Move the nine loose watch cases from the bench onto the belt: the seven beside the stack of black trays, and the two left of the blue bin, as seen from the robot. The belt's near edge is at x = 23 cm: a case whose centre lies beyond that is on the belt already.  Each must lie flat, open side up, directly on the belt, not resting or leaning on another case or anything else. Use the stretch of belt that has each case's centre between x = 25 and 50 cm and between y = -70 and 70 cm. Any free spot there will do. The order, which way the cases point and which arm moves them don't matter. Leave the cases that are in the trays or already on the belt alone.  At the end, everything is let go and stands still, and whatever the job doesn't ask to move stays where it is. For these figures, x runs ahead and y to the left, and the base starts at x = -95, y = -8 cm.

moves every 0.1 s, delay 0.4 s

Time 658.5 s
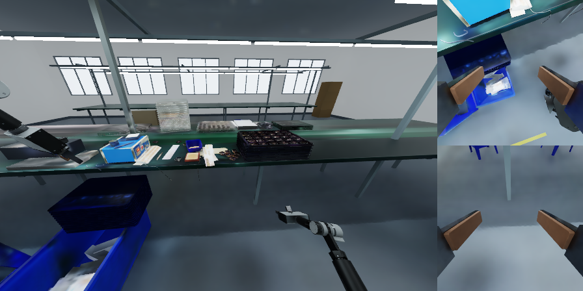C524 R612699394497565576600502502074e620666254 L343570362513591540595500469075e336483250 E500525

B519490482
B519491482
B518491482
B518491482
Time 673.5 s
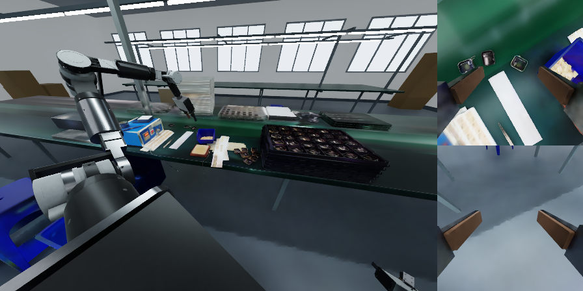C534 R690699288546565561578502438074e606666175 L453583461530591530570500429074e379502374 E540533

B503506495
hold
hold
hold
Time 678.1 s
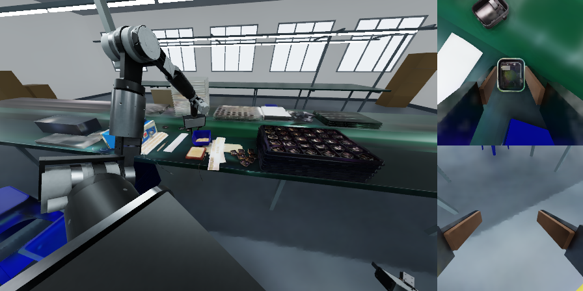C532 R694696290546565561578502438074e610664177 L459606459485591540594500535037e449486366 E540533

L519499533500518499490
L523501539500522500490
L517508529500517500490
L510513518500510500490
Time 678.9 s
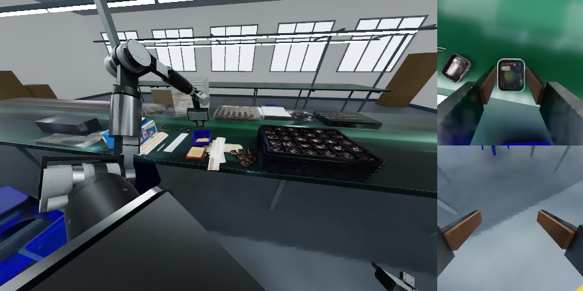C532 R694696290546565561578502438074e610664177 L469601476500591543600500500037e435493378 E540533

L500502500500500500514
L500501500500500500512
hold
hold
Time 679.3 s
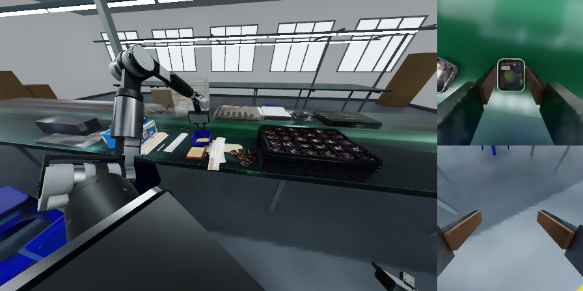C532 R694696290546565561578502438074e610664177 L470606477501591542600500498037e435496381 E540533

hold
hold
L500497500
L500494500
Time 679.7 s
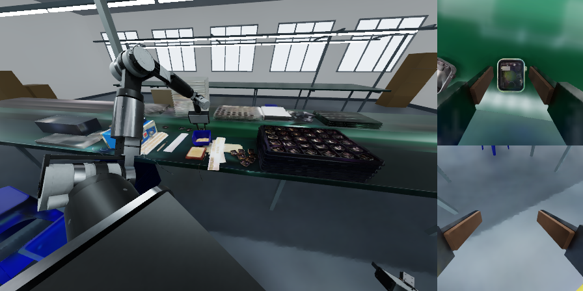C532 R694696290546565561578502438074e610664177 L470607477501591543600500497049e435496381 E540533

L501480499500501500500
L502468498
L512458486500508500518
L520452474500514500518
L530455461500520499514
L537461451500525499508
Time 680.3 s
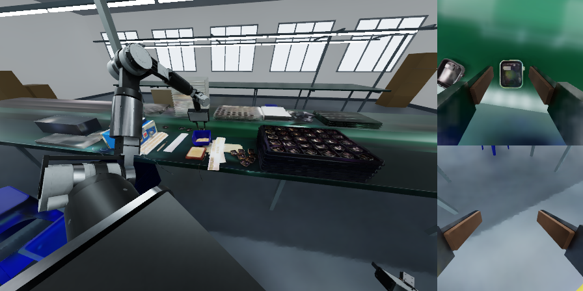C532 R694696290546565561578502438074e610664177 L470601477501591542600500497049e433494379 E540533

L539475446501526500500
L539488446501527500500
L539494445500527500500
L539498446500526499500
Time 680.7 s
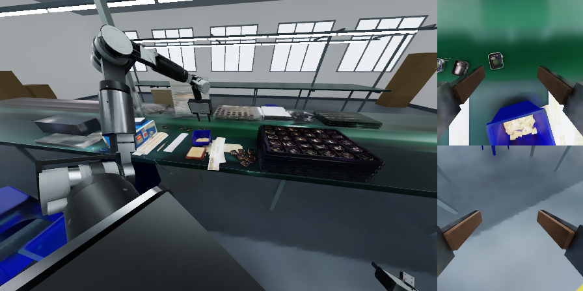C532 R694696290546565561578502438074e610664177 L480582463512591540596500472073e424486371 E540533

L539499445500527499500
L539500445500527500500
L539500445500527500500
L538500446500527500500
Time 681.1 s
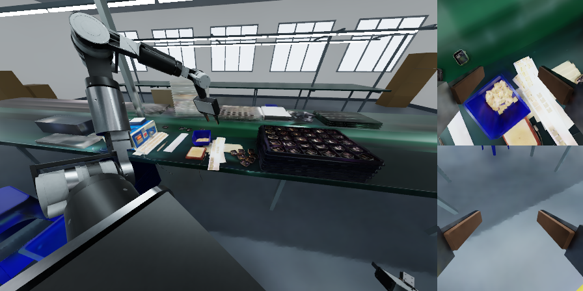C532 R694696290546565561578502438074e610664177 L495577442525591534580500440074e416482366 E540533

L539501445500527500500
L539501445499527500500e517506508
L534501451499523500500e519505507
L528501460500519500500
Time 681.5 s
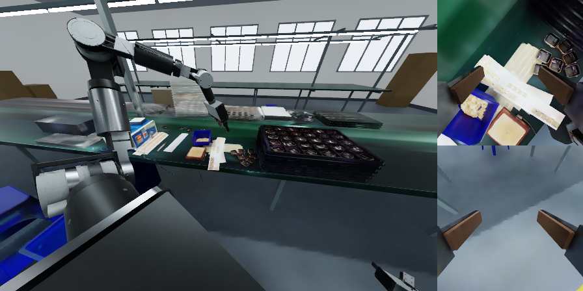C532 R694696291546565561578502438074e610664177 L515577415538590519544500410074e413484368 E540533

L517501475500513500500
L509501488500506500500
L503500496
hold
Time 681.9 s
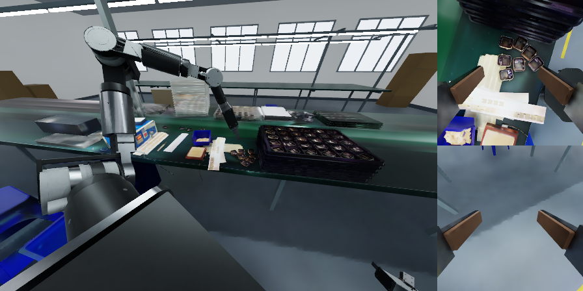C532 R694696290546565561578502438074e610664177 L530577393542591503508499400074e419487372 E540533

hold
hold
L501500500501503500500
L501500500501505500500
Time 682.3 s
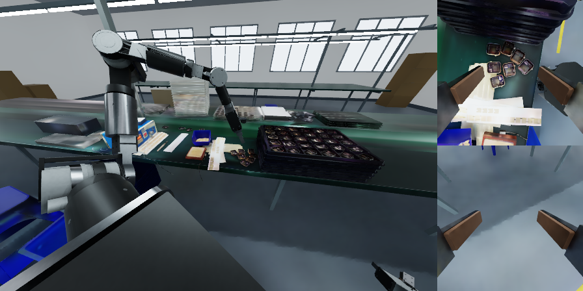C532 R694696290546565561578502438074e610664177 L533577388542591499500499400074e422489374 E540533

L502500500500516500486
L503500500500528500486
L504501501499536500492
L505502501499541500500
L505506501499542499500
L505508501499542499500
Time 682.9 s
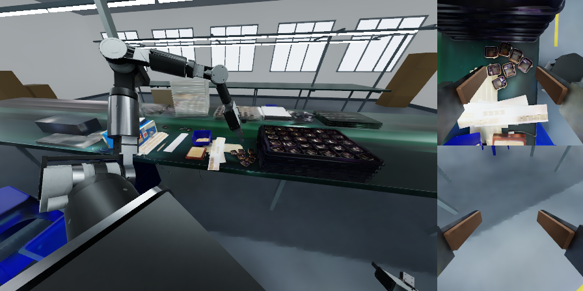C532 R694696291546565561578502438074e610664177 L534577388541591492480501402064e423494379 E540533

L505516501500538500500
L505524501500534500500e542535510
L504528500499522500500e527531510
L502530500499512500500
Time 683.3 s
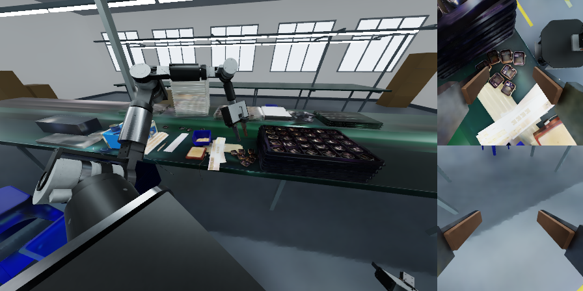C532 R694696290546565561578502438074e610664177 L535577388528591469426500433060e432510391 E540533

L500525500500506500500
L500522500
L499513500
L499506500
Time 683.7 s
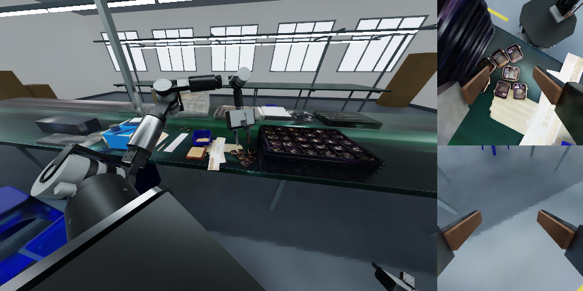C532 R694696290546565561578502438074e610664177 L537587388513591460405500469060e446522395 E540533

L500503500
hold
hold
hold
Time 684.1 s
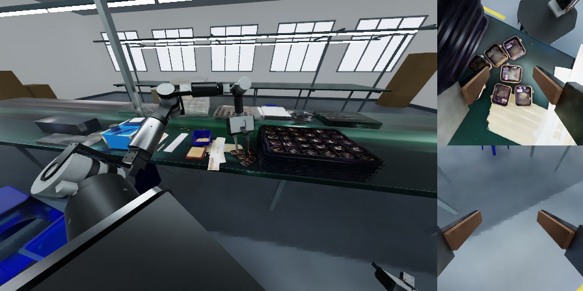C532 R694696290546565561578502438074e610664177 L537594388512591459404500472060e447525396 E540533

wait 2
L500504501
L499508501
L499517501
L499524502
L499519501
L499512500
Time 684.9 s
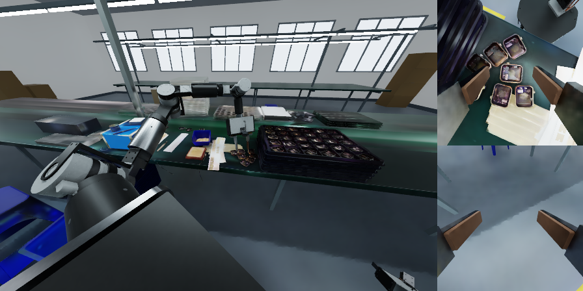C532 R694696290546565561578502438074e610664177 L537596388512591459404500472060e447526397 E540533

L499508500
L500507500
L500504500
L500502500
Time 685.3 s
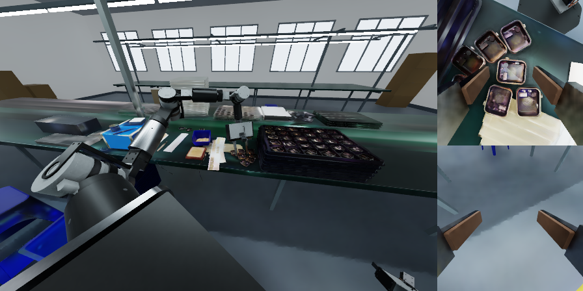C532 R694696290546565561578502438074e610664177 L536604389512591459404500472060e447530398 E540533

L500501500500499500473
L500501500500499500473
L500501500500500500488
L500500500500500500488
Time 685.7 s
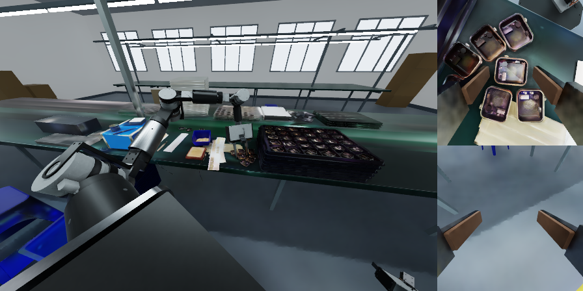C532 R694696290546565561578502438074e610664177 L536606389512591459404500472060e447531399 E540533

L500500500500500500488
hold
L500496500
L500492500
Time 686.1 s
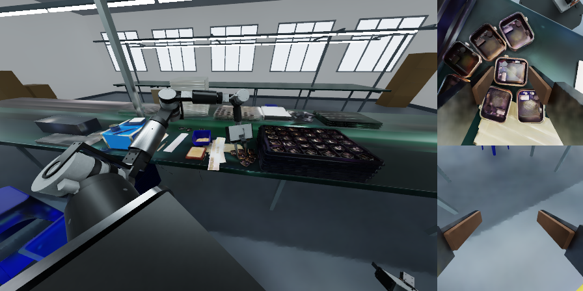C532 R694696290546565561578502438074e610664177 L536607389512591459404500471046e447531399 E540533

L499482501
L499472502500499500490
L492477515500494500490
L484485528500490499490
L475493542500486499490
L469499553500482500490
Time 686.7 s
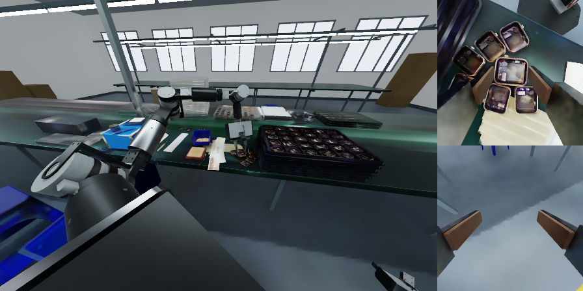C532 R694696290546565561578502438074e610664177 L536601389512591459404500471046e445529398 E540533

L466500556500481500490
L465500558500481500490
L465500558500481500490
L465500557500480500490e479501502
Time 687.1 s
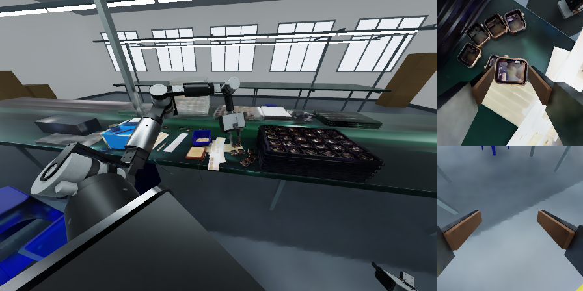C532 R694696290546565561578502438074e610664177 L527595404519590462411500455046e436527400 E540533

L466500557500480500490e484500501
L466499558500481500490
L466500557500481500490
L465501557500480500490
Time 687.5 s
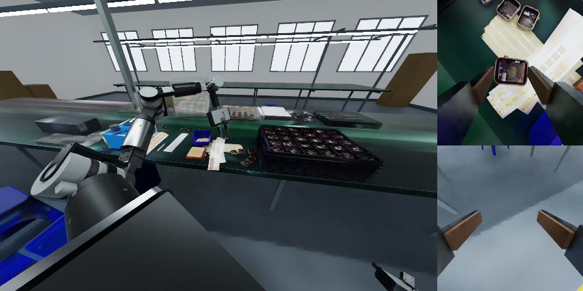C532 R694696290546565561578502438074e610664177 L513596429529591469427500431046e424530402 E540533

L468503552500483500490
L471506548500484500490
L481513532500489500490
L490520518500494500490
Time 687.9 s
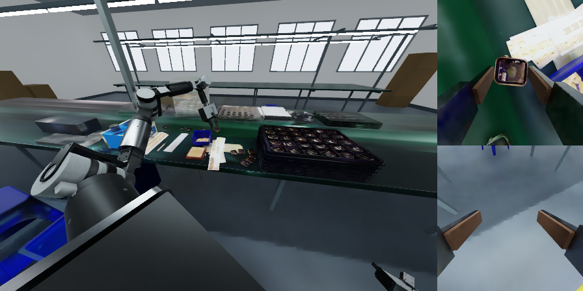C532 R694696290546565561578502438074e610664177 L498595454537591480451501413046e420532403 E540533

L496521508
L499520501
L499514499
L499506499
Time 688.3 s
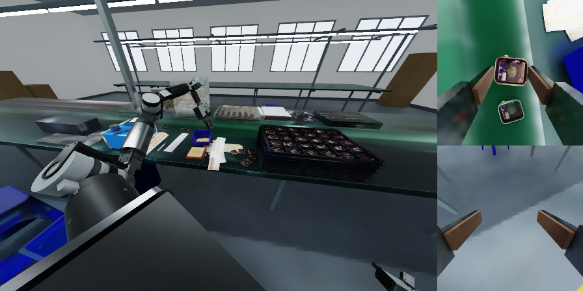C532 R694696290546565561578502438074e610664177 L487599471541591487469501405046e422537405 E540533

L500502500499500500514
L500501500500500500512
hold
hold
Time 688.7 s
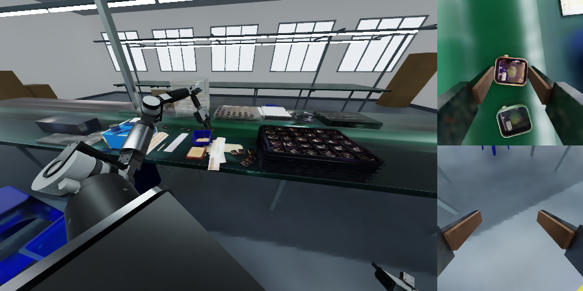C532 R694696290546565561578502438074e610664177 L487606472541590488470501405046e421540406 E540533

hold
hold
hold
L500497500
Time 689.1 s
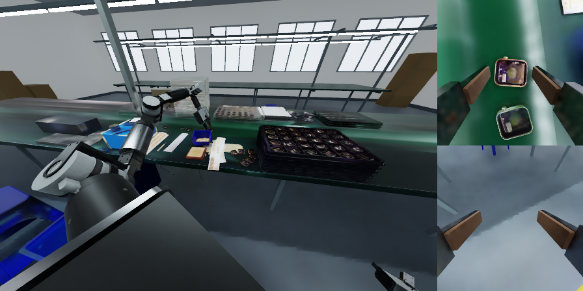C532 R694696290546565561578502438074e610664177 L487606472541590488470501405058e421540406 E540533

L500492500
L501482499
L502473497499499500500
L514478483500496500500
L525487470501493500500
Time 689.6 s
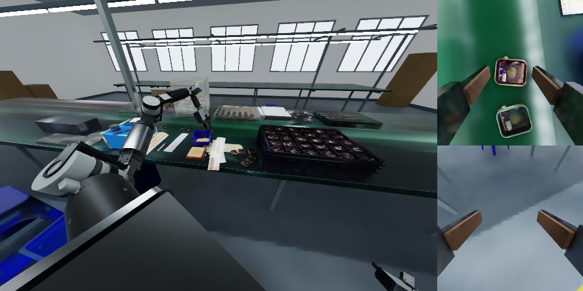C532 R694696290546565561578502438074e610664177 L487605472541591488470501405058e421539406 E540533

L534492452500491500500
L543497441500488500500
L541498436500487500500
L539498435500487500500
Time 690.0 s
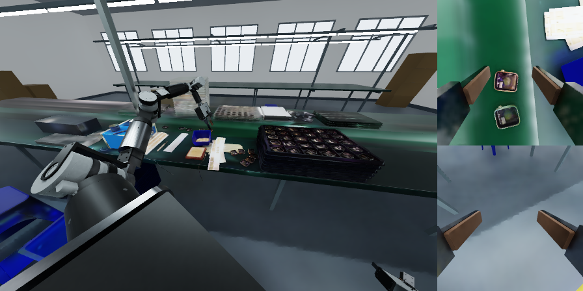C532 R694696290546565561578502438074e610664177 L491597467541591490475500403058e418533404 E540533

L535499437500488500500e506461480
L531500437501488500500e514456476
L526498438501487501500
L523499439500488501500
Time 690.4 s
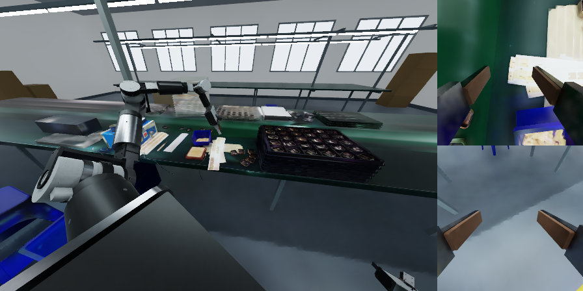C532 R694696290546565561578502438074e610664177 L509596442542591498495500400058e408521398 E540533

L518499448500489500500
L513499456501490500500
L508500473501494501500
L503500488
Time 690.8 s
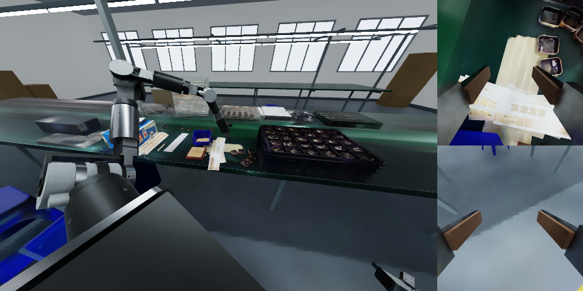C532 R694696290546565561578502438074e610664177 L522596415542591506516499401058e414504388 E540533

L501500495
Le502496495
Le502497496
hold
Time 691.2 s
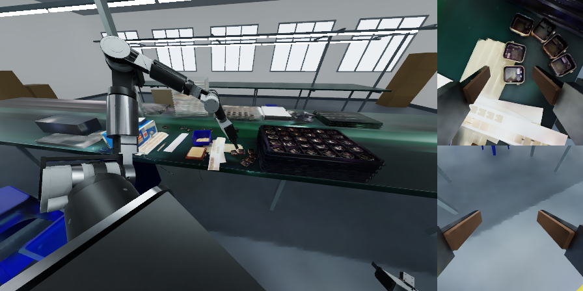C532 R694696290546565561578502438074e610664177 L528596399540591512528500404058e423491376 E540533

hold
hold
hold
hold
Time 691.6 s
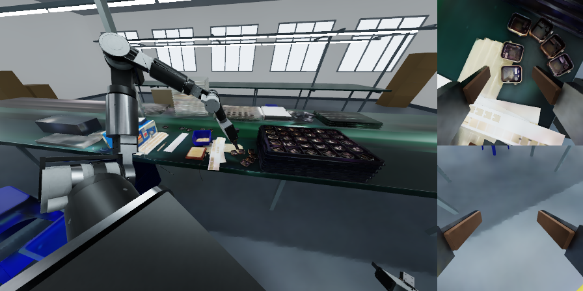C532 R694696290546565561578502438074e610664177 L528596399540591512528500404058e424490375 E540533

L500504500
L501509499
L501517499
L500524500
L499519500
L499512500
L500508500
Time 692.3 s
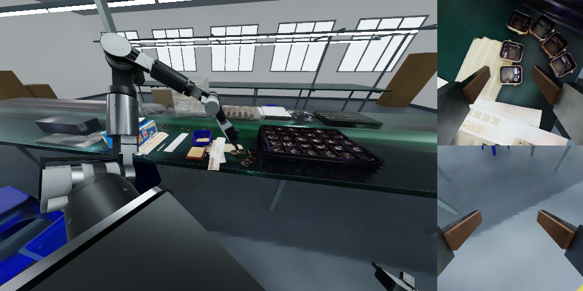C532 R694696290546565561578502438074e610664177 L528598398541591512528500404058e425490375 E540533

L499507500
L499505500
L500503500
L500501500500500500475
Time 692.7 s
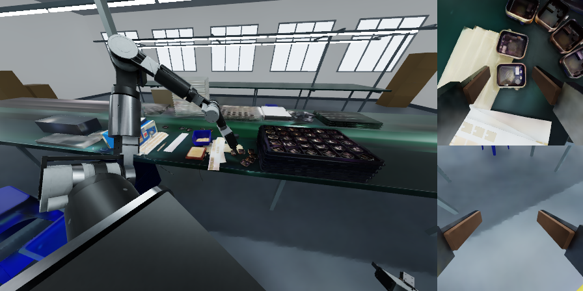C532 R694696290546565561578502438074e610664177 L528605398540591512528500404058e429491376 E540533

L500501500500500500475
L500501500500500500489
L500500500500500500489
L500500500500500500489
